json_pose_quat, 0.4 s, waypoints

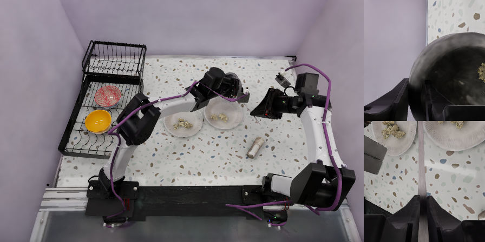R 267 -231 203, 48 57 -67, 9 -78 -61, 9. L 441 -161 183, 58 -76 -30, -49 -3 -87, 16. Camera -195 32 942, 49 1 -87, 4 -100 1
{"right": {"position": [0.267, -0.231, 0.203], "rotation": [0.326, -0.912, 0.041, -0.247], "gripper": 0.009}, "left": {"position": [0.441, -0.161, 0.183], "rotation": [0.067, -0.413, 0.692, -0.589], "gripper": 0.016}}

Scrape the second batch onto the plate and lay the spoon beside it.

{"right": {"position": [0.276, -0.228, 0.207], "rotation": [0.319, -0.911, 0.038, -0.259], "gripper": 0.000}, "left": {"position": [0.446, -0.166, 0.198], "rotation": [0.073, -0.399, 0.672, -0.620], "gripper": 0.000}}
